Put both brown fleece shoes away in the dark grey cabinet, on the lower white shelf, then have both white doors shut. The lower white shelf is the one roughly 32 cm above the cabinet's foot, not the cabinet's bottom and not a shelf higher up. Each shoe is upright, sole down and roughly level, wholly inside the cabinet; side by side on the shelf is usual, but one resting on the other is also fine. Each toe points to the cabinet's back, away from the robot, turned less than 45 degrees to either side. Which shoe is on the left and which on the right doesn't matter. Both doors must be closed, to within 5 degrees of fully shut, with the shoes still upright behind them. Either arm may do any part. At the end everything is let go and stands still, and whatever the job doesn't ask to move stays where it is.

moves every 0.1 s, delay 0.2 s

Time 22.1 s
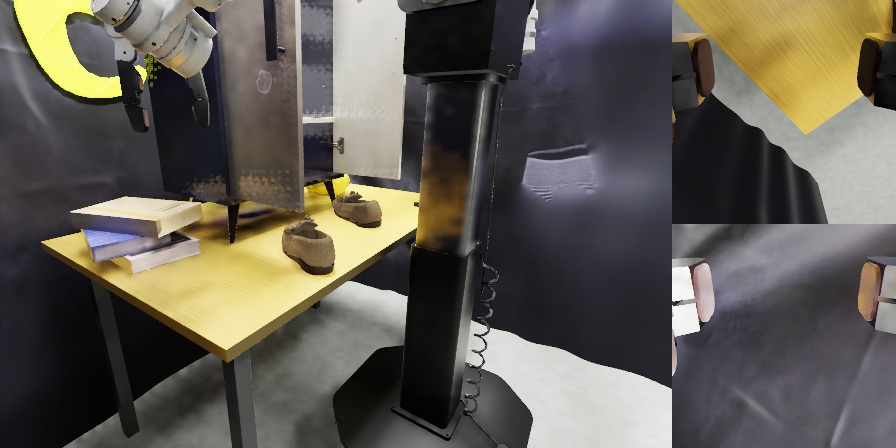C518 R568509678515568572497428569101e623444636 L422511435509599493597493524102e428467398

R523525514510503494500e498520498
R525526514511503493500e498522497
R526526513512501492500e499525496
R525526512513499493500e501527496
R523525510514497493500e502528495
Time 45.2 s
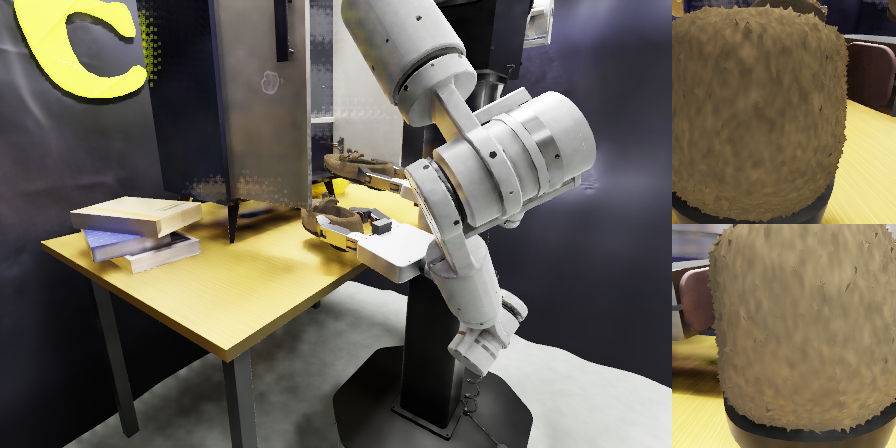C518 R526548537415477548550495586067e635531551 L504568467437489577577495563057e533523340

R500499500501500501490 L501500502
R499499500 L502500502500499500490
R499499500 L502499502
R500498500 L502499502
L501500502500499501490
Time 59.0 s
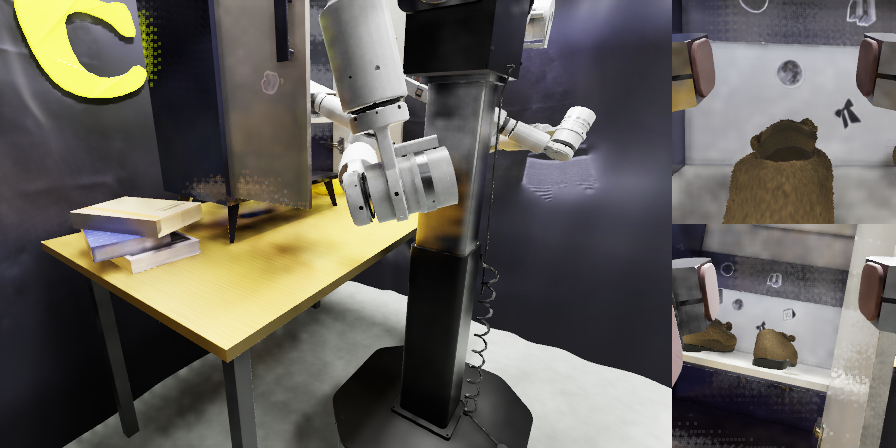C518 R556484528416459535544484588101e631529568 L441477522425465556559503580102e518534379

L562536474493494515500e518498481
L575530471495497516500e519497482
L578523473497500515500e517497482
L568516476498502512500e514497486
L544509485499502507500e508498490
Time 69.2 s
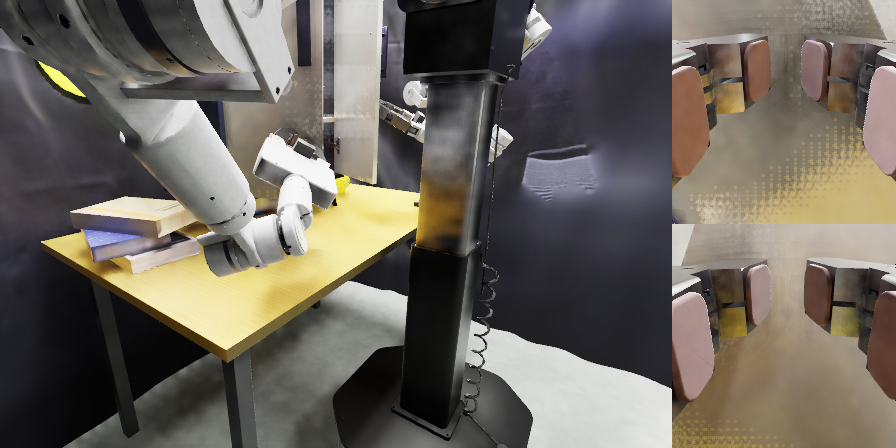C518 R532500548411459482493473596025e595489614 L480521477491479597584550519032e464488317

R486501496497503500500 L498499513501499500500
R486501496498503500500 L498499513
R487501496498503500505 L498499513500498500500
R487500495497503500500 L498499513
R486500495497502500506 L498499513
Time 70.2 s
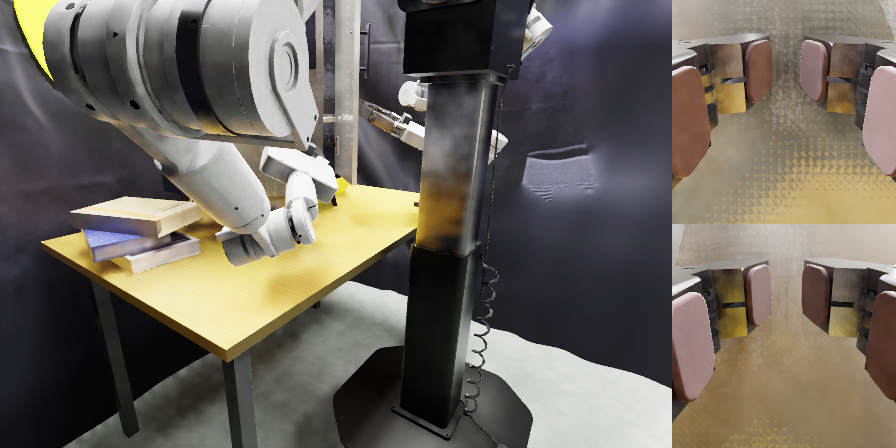C518 R518501545409459494502481598027e590494606 L478521489487478597584550522032e468497321

R486499499498503500500 L495499512
R485499499498503500506 L495499513501499500500
R485500499498503500500 L495499513
R489500499 L496499510500499500500
R489499500499502500500 L495499509
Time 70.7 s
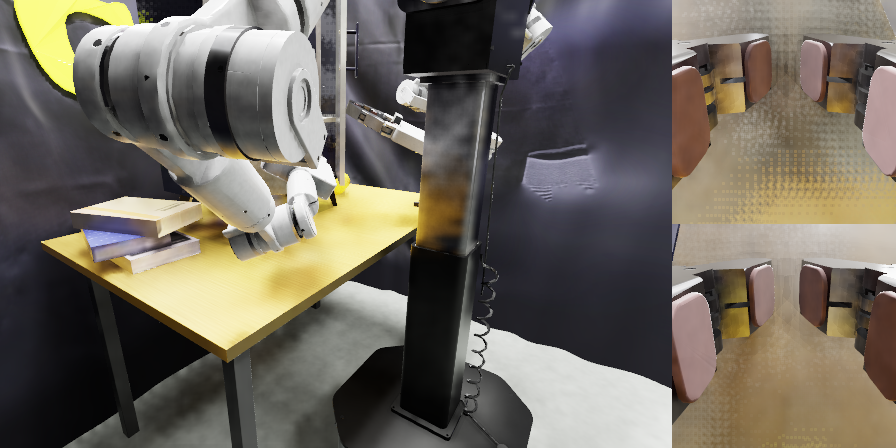C518 R511501545409459500508483598032e587495602 L475521496485478596583550524032e470501324

R487499502499503499500 L494500510500498500500
R486499502499503499506 L493499511
R486499502 L493499511e498505508
R486499502499502500500 L492499511500499500500
R486499503499503500500 L493500511
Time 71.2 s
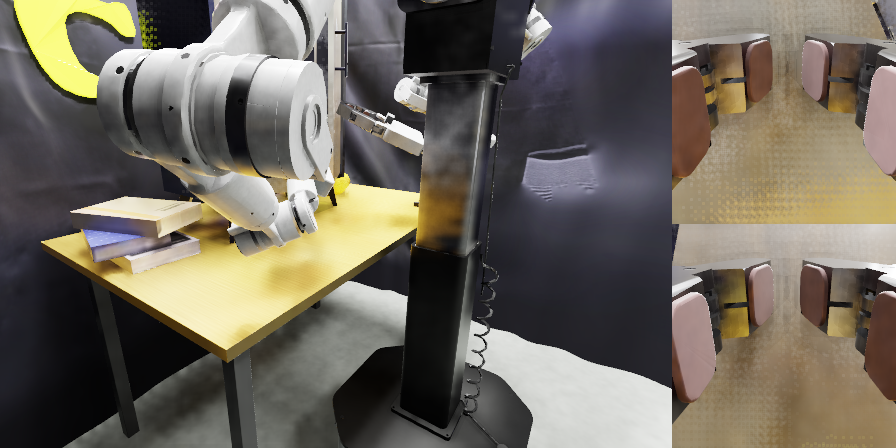C518 R504502545408460505512484598031e585496600 L472521501483478596583550526032e471504327

R486499502499503500500 L493500511500499500500
R489499502499502500506 L494499509
R489499503499502499500 L494499508500499500500
R487500504499502499507 L492499509
R487499505499503500500 L491499510500498500500
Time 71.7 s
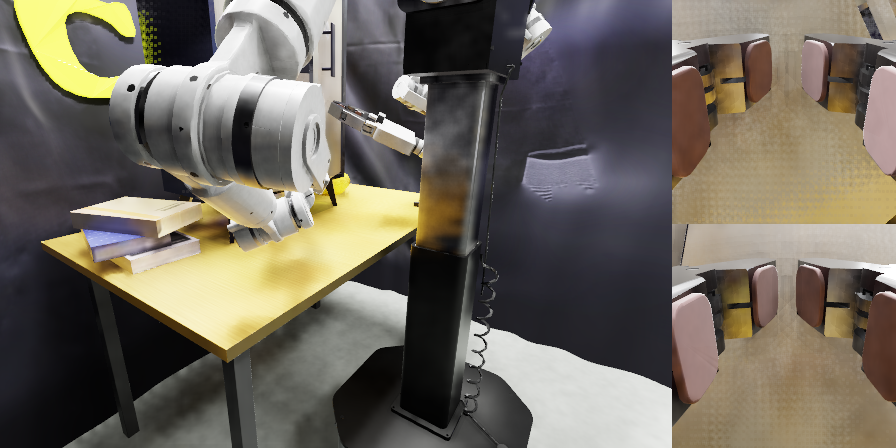C518 R498502546408461510516486598033e583495598 L469521506482478596582550527029e470507330

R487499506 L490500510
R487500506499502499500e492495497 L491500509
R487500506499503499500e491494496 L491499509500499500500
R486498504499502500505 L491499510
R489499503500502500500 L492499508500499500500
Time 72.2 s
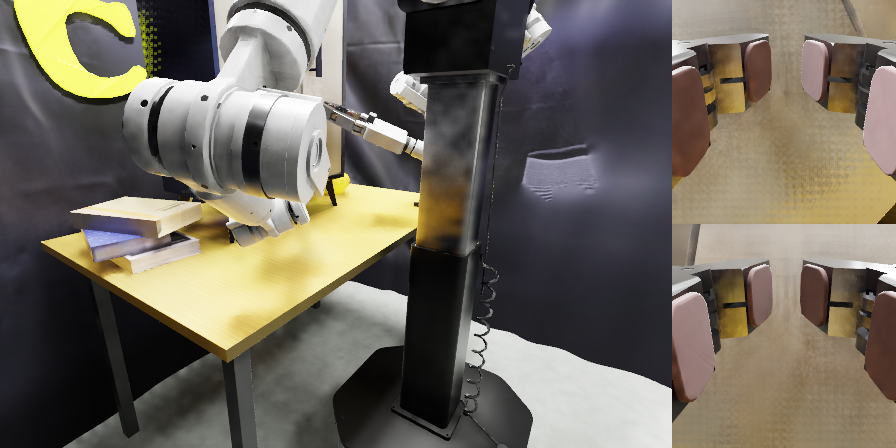C518 R491502549408463514520487597033e580494597 L465521511480479596582550529032e471509333

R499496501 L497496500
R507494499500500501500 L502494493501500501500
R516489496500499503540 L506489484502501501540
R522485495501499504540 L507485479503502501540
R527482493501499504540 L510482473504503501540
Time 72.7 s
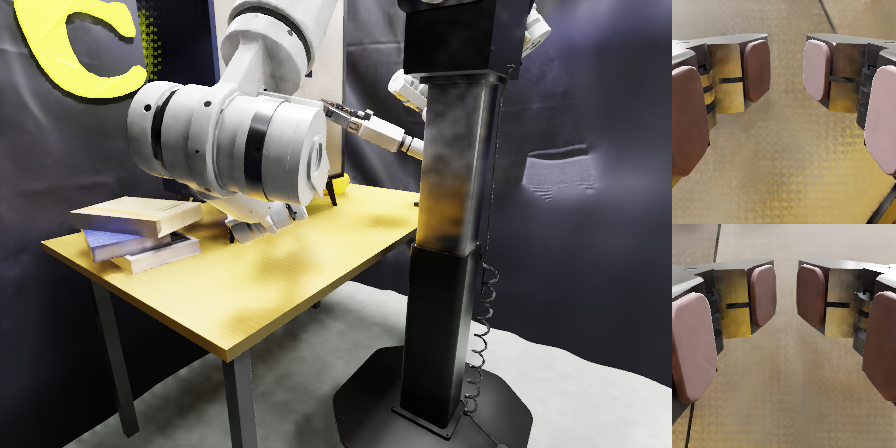C518 R491498549410460515522487597057e579493596 L463519510479477595581550530057e470508333

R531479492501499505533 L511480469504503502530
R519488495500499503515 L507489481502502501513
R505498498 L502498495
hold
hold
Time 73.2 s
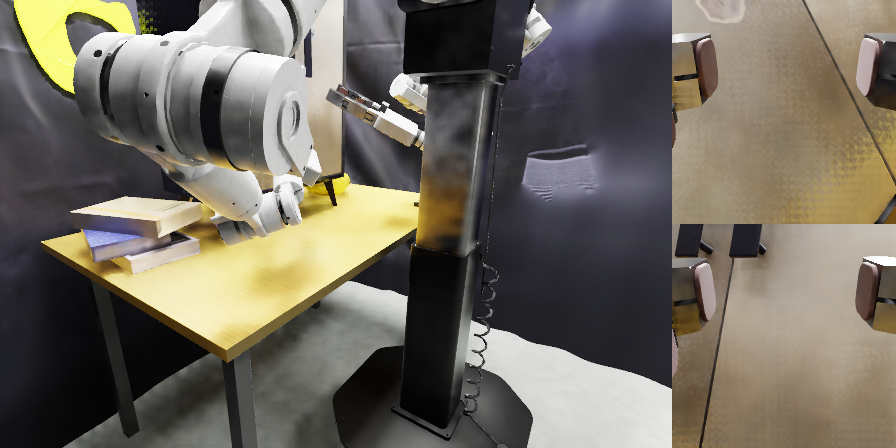C518 R502491547412455513521487597101e580495596 L466511499483472594581550530101e467501327

hold
hold
hold
hold
hold
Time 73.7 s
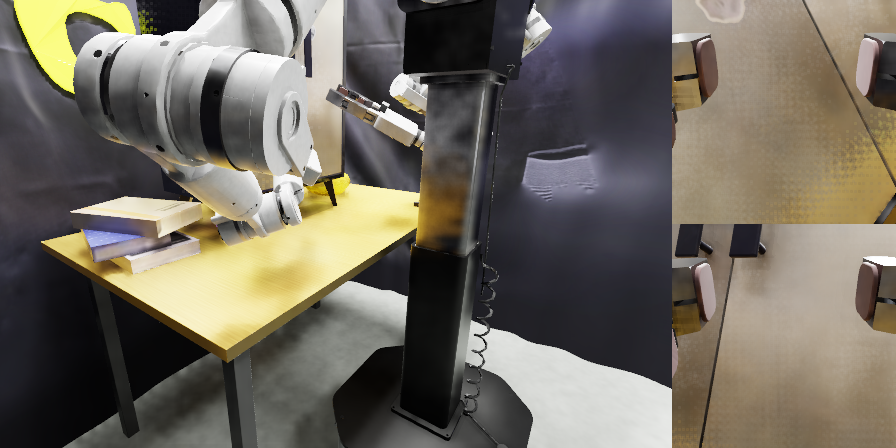C518 R502491547412455513521487597101e580495596 L466511499483472594581550530101e467501327

hold
hold
hold
hold
hold
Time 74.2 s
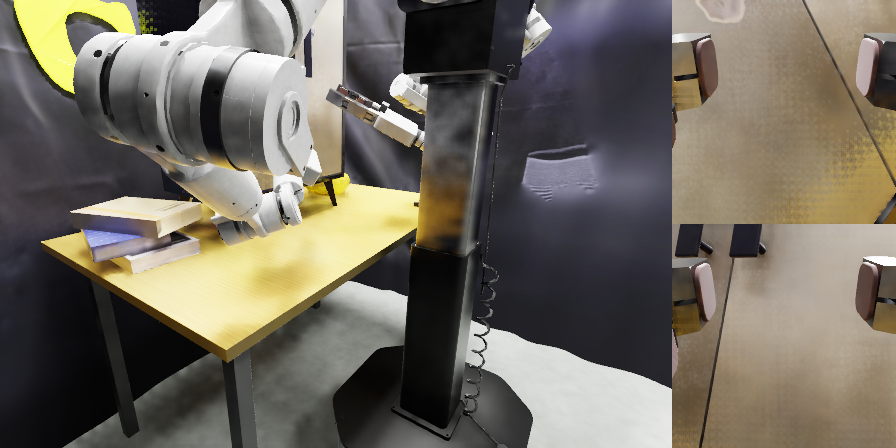C518 R502491547412455513521487597101e580495596 L466511499483472594581550530101e467501327

done
